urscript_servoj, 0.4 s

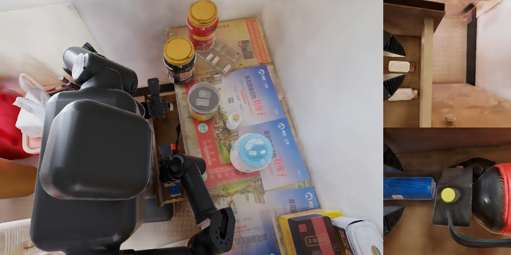R joints -60 -5 113 -102 -107 75 -53, 126 -17 -112, 1 -10 -99, 99 10 0, 49. L joints 45 38 -24 -128 85 -51 83, 79 354 -102, -4 36 -93, 99 10 0, 26. Camera 208 -77 943, 2 29 -96, 100 -7 0
servoj([-1.0540, -0.0952, 1.9692, -1.7748, -1.8590, 1.3140, -0.9265]) # right
rq_move(122) # right
servoj([0.7767, 0.6568, -0.4125, -2.2332, 1.4795, -0.8826, 1.4543]) # left
rq_move(185) # left

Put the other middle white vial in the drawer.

servoj([-1.2509, -0.2523, 1.9251, -2.0598, -2.2848, 1.2781, -1.1677]) # right
rq_move(120) # right
servoj([1.1010, 0.8032, -0.1221, -2.6724, 1.6046, -0.9314, 1.3887]) # left
rq_move(183) # left
